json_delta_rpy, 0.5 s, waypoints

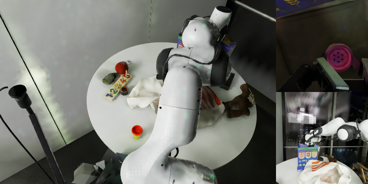R 778 51 83, 8 3 -100, -63 -78 -7, 50. Camera -213 -4 868, 60 28 -75, 44 -90 2

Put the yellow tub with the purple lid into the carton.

{"arm": {"position": {"x": 5.4, "y": -3.5, "z": -1.9}, "rotation": {"roll": -1.4, "pitch": -1.2, "yaw": 0.2}, "grip": 0.12}}
